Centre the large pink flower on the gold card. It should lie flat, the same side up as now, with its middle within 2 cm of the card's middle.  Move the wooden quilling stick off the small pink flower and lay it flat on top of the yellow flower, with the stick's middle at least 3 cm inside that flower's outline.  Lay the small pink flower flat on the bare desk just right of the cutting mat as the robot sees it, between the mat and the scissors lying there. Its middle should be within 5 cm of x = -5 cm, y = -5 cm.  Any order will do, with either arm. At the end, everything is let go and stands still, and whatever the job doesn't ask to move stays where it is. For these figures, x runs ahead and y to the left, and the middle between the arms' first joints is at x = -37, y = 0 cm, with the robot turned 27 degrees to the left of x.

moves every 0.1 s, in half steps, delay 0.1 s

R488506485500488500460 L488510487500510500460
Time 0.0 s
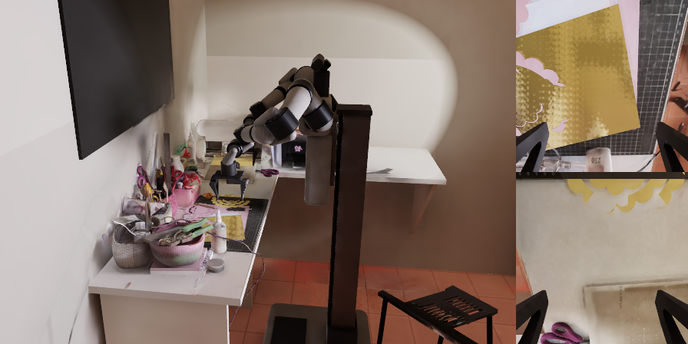C520 R482674751498600501401497515089e544587796 L473676660502600501599498486089e517588598

R478510469500478500460 L472522472500520502460
R467516450500466498460 L459532451496528503460
R460514443500462498468 L454536444496530503479
R458516441500460498485e444510475 L456540445498532500500
R458516441498460498495e446508475 L454540444498532500500e496502503
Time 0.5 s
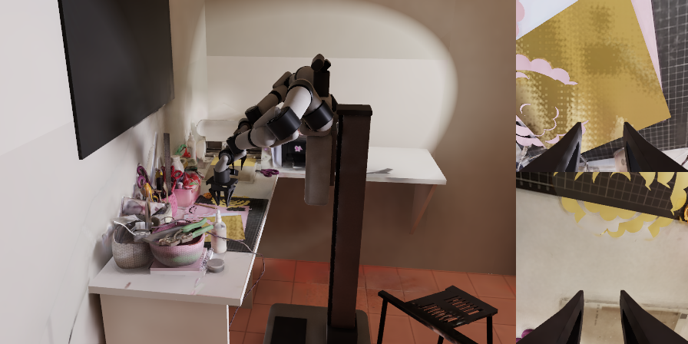C520 R475677743498600502400498492027e537591794 L466681655501600502593500463034e518588597

R456512441498460500500 L456538445496532501500e492506503
R454510444500460502500 L453536450496534503500
R458514443500460500500 L457524467501528504500
R456514441500460498500 L472526470498520502500
R456514441500462498500 L488518484498510500500
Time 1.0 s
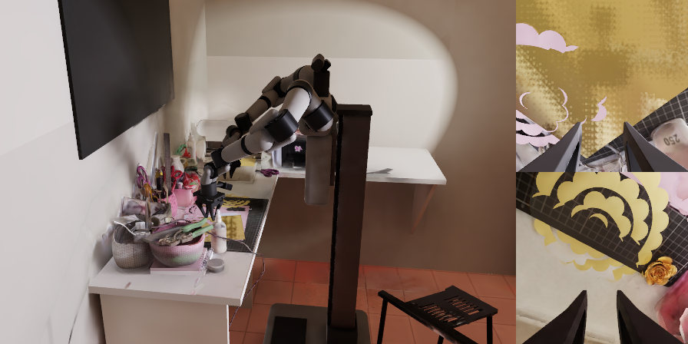C520 R465682730499600501409499459024e525596788 L456689643501600500580499440034e517590597

R460516441500460500500 L493506495
R464520440500460498500 L494498499
R464520442500460498500 L495498497
R462516441500462498500 L495500497
R466516444500464498500 L495500497
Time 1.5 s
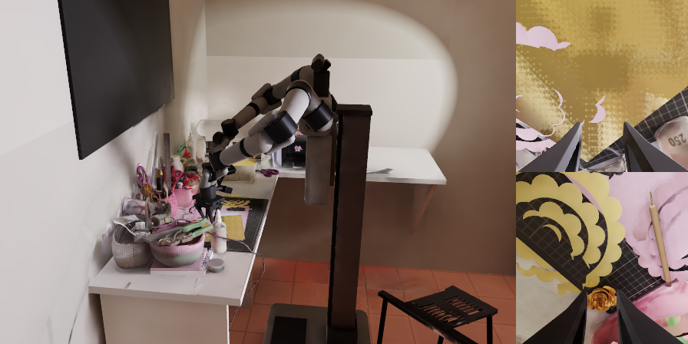C520 R454686717499600501427500431024e514602779 L455691642502600500578499438034e516591598

R478510461500476498500 L495498497
R484510468500480498500
R482510474502482500500
R484508474500482500500
R490506473500484498500
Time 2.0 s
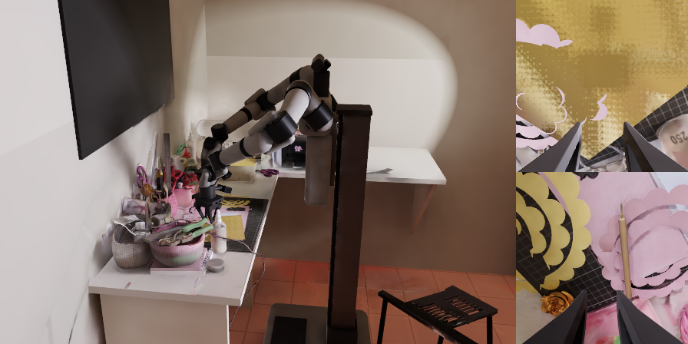C520 R448689709499600501443500418024e507606771 L455690642501600500578499438034e516591598

R489504481500488498500
R494502489500494500500
R497502490500494500500
R497504490500492500500
R494504489500492498500
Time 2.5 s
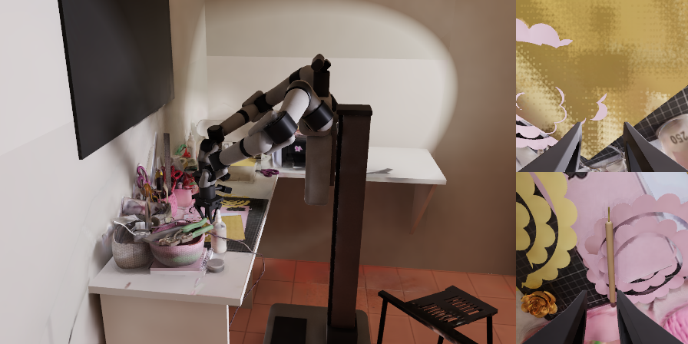C520 R446690706500600501448500414024e505608768 L455691642501600500578499438034e516591598

R494502487500492500500
R494502489500494500500
R496502488500494500500
R497502494
hold
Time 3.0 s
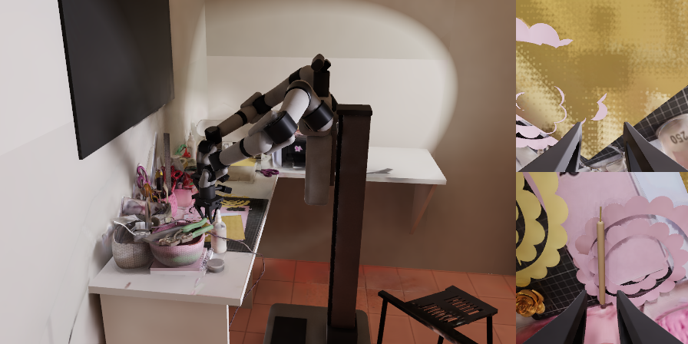C520 R444691704500600501453500412024e504609765 L454691642501600500578499438034e516591598

hold
hold
R502518500 L500520500
R502534500 L500534500
R504538499 L505538503
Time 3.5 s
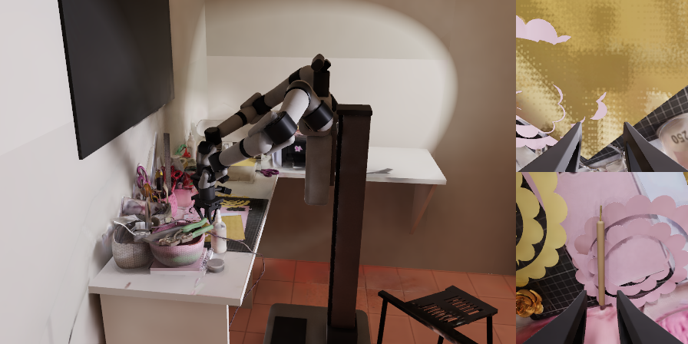C520 R444693704500600502453501412024e503609765 L454692641501600499578499438034e516592598

R501530496498498498500 L505528507
R501524494 L501522506
R501520494 L501520504
R501516494 L501518504
R499514496 L500514502
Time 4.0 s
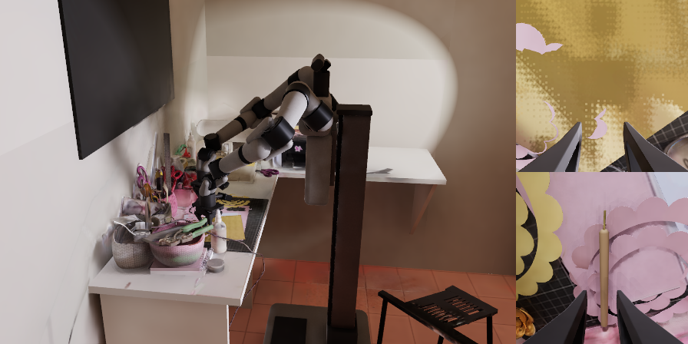C520 R444699705501600502454502411024e503613763 L455698642501600499578499437034e514595598

R499510496 L500508502
R501508496 L498508502
R501508494 L499510504
R501512494 L501514504
R501512496 L501512504
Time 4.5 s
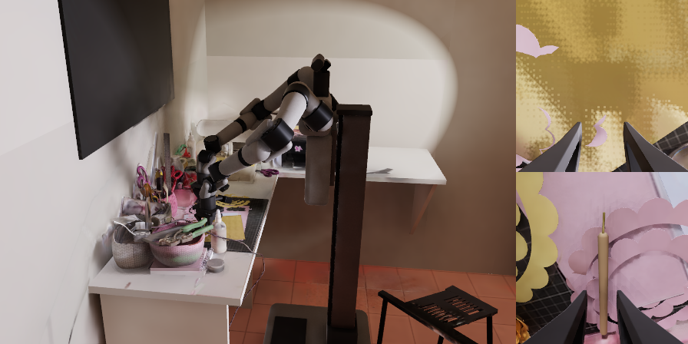C520 R444701705501600502454502411024e503614762 L455701642501600499578499437034e514597599

R501506496 L498506502
R501502496
R499502496
R499502496
hold
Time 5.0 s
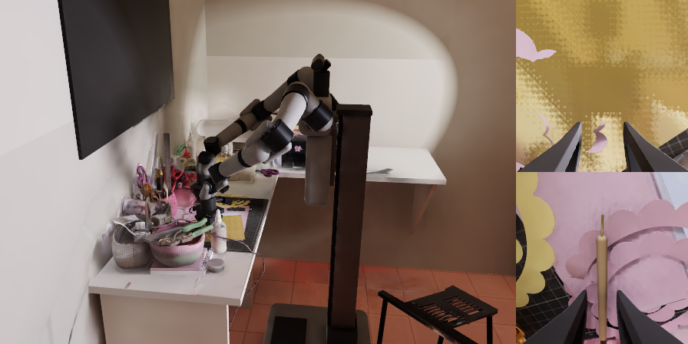C520 R444702704501600501454501411024e503615762 L455702642501600500578499437034e513598599

hold
hold
hold
R500500500500498500495 L500500500500500500495
R500500500500500500495 L500500500500500500495
R500500500500500500490 L500500500502500500490
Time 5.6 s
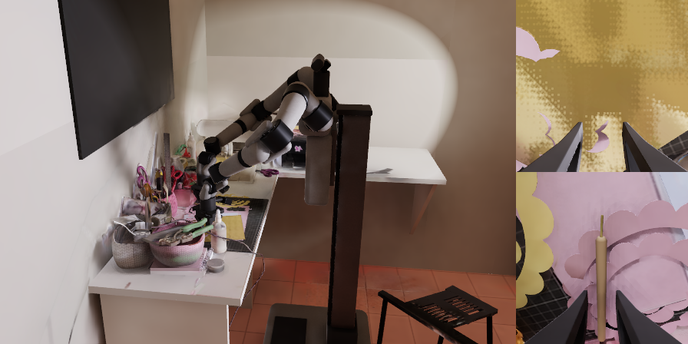C520 R444703704500600501454501411023e503615761 L455702642501600500578499438032e513598599

R500500500500500500491 L500500500502500500490
R500500500500500500492 L502500500500500500490
R500500500500500500495 L502500502500500500490
R500500500500500500495 L502500502500500500492
R500500500500500500495 L502500500500500500494
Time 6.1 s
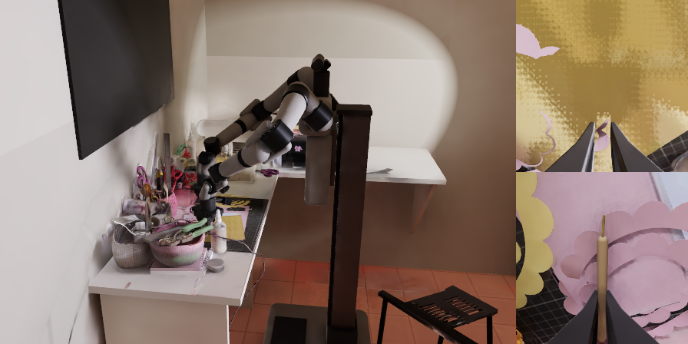C520 R444703704500600501455501411006e503615761 L454702642500600500578500438011e513598599

L502500500500500500495
L500500502500500500495
R500500500500500500505 L502500502500500500495
L502500502500500500505
hold
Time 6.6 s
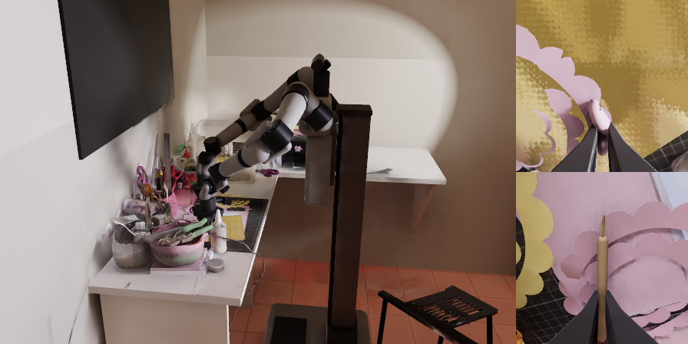C520 R444703704500600501455501411005e503615761 L454702642501600500578499438008e513598599

hold
hold
R505476503500512500500 L514484498
R507452507500522500500 L530466498
R515448518502530500500 L551472491
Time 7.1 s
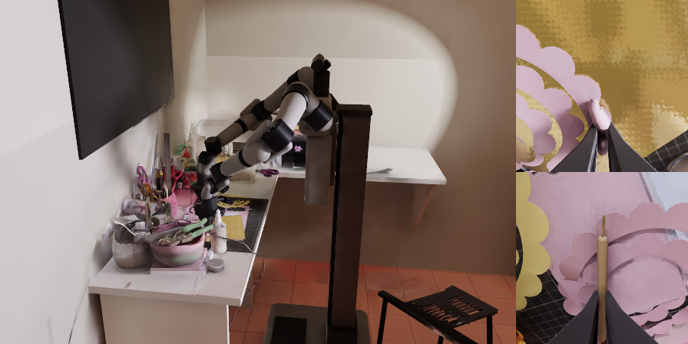C520 R444702704500600500452500412005e503615762 L456702643501600500578499437008e514597599

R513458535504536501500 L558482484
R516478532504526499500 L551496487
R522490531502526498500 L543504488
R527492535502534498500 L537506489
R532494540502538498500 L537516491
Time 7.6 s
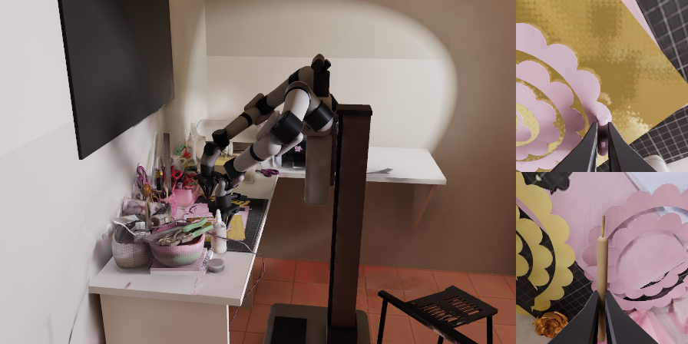C520 R447694707499600500432499427005e507610769 L469698642501600500578500438008e521590596

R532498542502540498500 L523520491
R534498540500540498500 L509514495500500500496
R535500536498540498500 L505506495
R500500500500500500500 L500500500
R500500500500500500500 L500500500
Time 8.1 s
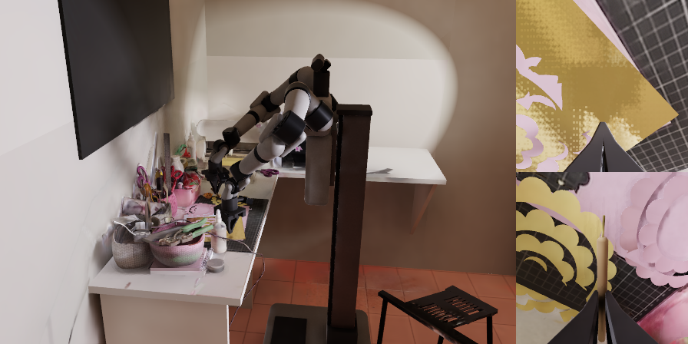C520 R455693716500600501411500454005e512609777 L474701641501600500578500438000e522590595

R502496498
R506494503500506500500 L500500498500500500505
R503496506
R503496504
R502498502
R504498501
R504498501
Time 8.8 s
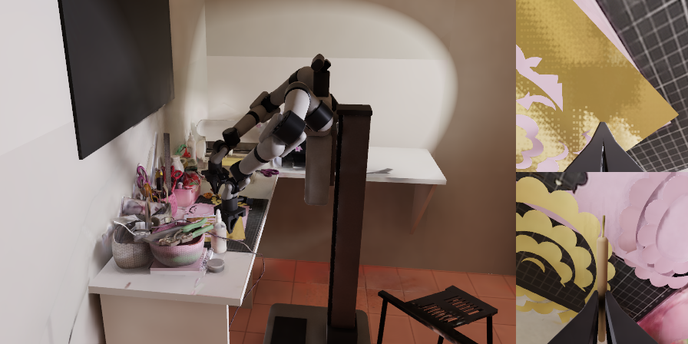C520 R454693716499600501411500455005e512609776 L474701641501600500578500438000e522590595

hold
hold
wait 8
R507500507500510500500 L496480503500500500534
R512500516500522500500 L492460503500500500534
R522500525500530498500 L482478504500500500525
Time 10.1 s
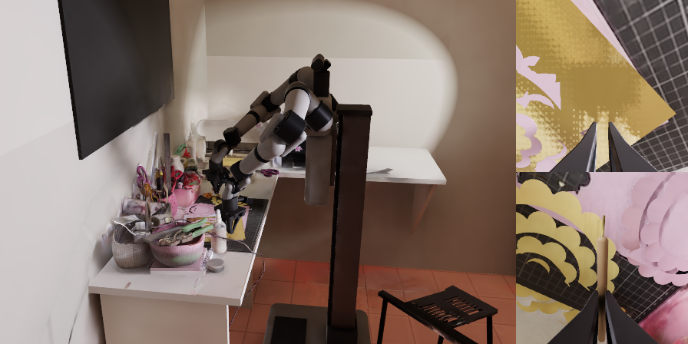C520 R455693716500600501410500457005e513609777 L474701641501600500578500438009e523590595

R524502527498536500500 L473506506498500502506
R526504529498538500500 L486528504
R524504527500538500500 L503536506
R521508523500534500500 L500522500
R517510520498532500500 L496508499
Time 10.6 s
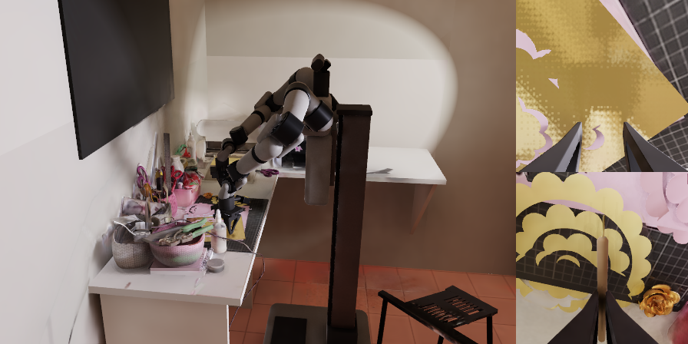C520 R462693723501600501401501490005e517610781 L471701642501600500578500438034e521591595

R514520516498524500500 L494500501
R510526513500516500500 L494500501
R509526507500510500500 L494500501
R503520506500508502500 L494498501
R499516506498506502500 L496500499
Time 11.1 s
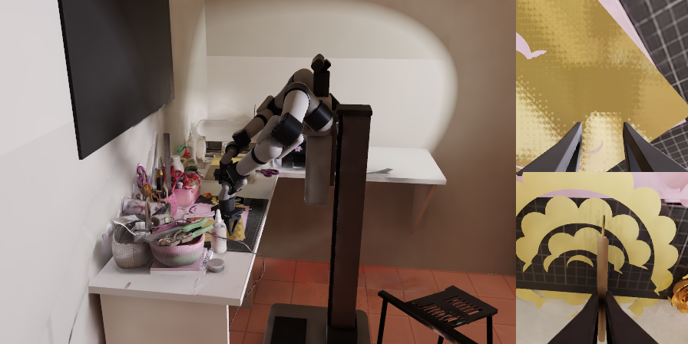C520 R466697727502600501400502505005e519614782 L471702642501600500578500438034e521592596

R499510504
R497510505
R496512503
R496514501
R494514501
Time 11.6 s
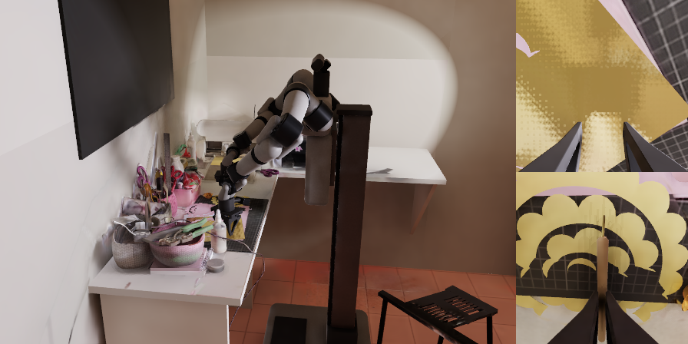C520 R467700727502600500400502508005e520616782 L471702642500600500578500438034e520592596

R494512501
R492508501
R492504501
R492502499
R492502499
